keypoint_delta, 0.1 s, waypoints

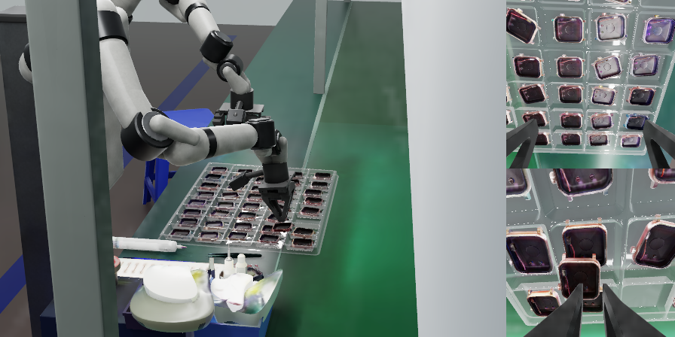R 67 785 1750, 14 99 -3, 25 0 97, 16. L -28 675 1951, -1 100 1, -99 -1 15, 89. Camera 830, 0 36 93, 100 0 0

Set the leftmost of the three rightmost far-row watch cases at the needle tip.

R500502505500500497502499506
